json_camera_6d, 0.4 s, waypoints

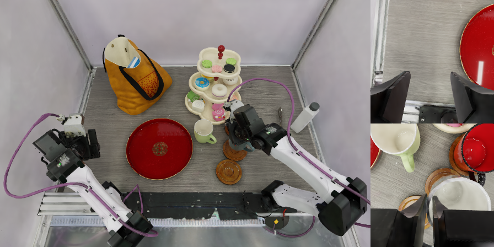R 185 48 895, -26 -11 96, 90 -38 20, 7. L -351 82 822, -6 -33 94, 100 -9 3, 60. Camera 961, -2 -50 -87
{"right": {"position": [0.185, 0.048, 0.895], "rotation": [-0.342, -0.918, -0.199, 0.904, -0.379, 0.198], "gripper": 0.007}, "left": {"position": [-0.351, 0.082, 0.822], "rotation": [-0.070, -0.939, -0.338, 0.996, -0.086, 0.032], "gripper": 0.060}}

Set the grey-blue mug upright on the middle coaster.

{"right": {"position": [0.175, 0.053, 0.925], "rotation": [-0.343, -0.918, -0.197, 0.904, -0.380, 0.198], "gripper": 0.000}, "left": {"position": [-0.351, 0.082, 0.823], "rotation": [-0.071, -0.939, -0.336, 0.996, -0.086, 0.031], "gripper": 0.060}}
